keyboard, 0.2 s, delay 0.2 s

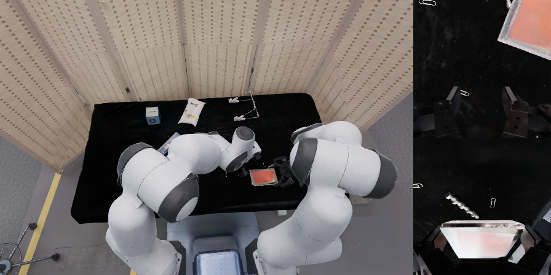R 301 1072 434, -67 74 -5, 8 0 -100, 83. L 128 1043 459, 1 100 0, 42 -1 -91, 48. Camera 1148, -2 85 53, 100 2 0

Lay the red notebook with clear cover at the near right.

R> d41 f18 s6 x18 L> d37 f19 s3 q4 x8
